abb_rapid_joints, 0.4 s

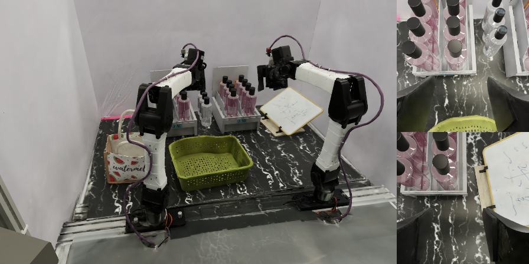R joints 14 88 85 -29 13 8, 438 -227 278, 86 -1 -50, -1 -100 1, 70. L joints -29 98 96 -27 -26 -13, 456 127 291, 90 1 -43, 1 -100 0, 70. Camera -653 264 776, 83 -14 -54, -16 -99 0
T_ROB_R: MoveAbsJ [14.2,87.8,85.1,-28.5,12.7,7.5], vmax, fine, tool0;
T_ROB_R: g_MoveTo 69.8;
T_ROB_L: MoveAbsJ [-29.0,98.1,95.8,-26.9,-26.1,-13.3], vmax, fine, tool0;
T_ROB_L: g_MoveTo 70.1;

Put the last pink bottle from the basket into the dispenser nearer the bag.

T_ROB_R: g_MoveTo 70.0;
T_ROB_L: MoveAbsJ [-29.0,96.9,95.5,-29.1,-27.6,-13.8], vmax, fine, tool0;
T_ROB_L: g_MoveTo 69.9;
